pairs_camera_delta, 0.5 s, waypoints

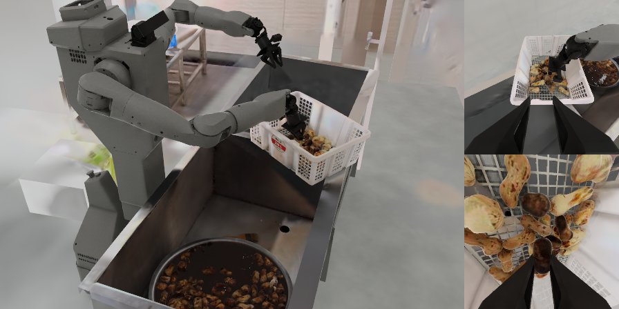R 303 -81 2046, 34 71 62, 77 -59 24, 22. L 208 -409 2079, 48 86 -17, -80 35 -49, 39. Camera 1149, 0 -83 -56

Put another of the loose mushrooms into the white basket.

R: position x=+0 y=+12 z=+10 rotation rx=-0.3 ry=-0.3 rz=-0.2 grip=-3 | L: position x=+0 y=+0 z=+0 grip=+1
